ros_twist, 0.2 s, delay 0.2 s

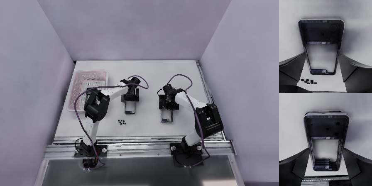R 266 -211 42, 26 -2 -96, -8 -100 0, 81. L 344 57 18, 25 0 -97, -1 -100 -1, 81. Camera -158 5 961, 52 -2 -85, -3 -100 1

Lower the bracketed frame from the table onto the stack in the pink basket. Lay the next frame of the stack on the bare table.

right_twist: {linear: {x: 0.003, y: -0.001, z: 0.045}, angular: {x: 0.00, y: 0.00, z: 0.00}}
right_gripper: {position: 0.066}
left_twist: {linear: {x: 0.002, y: 0.001, z: 0.067}, angular: {x: 0.00, y: 0.00, z: 0.00}}
left_gripper: {position: 0.066}
